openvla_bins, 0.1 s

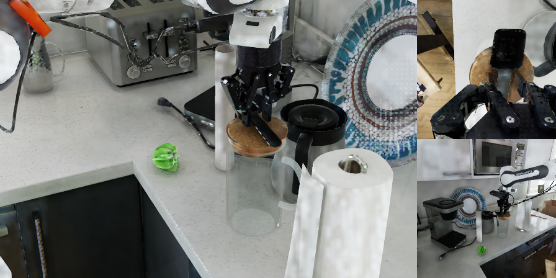R 86 -39 1226, 0 85 53, 89 -24 39, 38. Camera 841, 0 -85 -52

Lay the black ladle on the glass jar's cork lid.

128 117 121 128 128 128 209
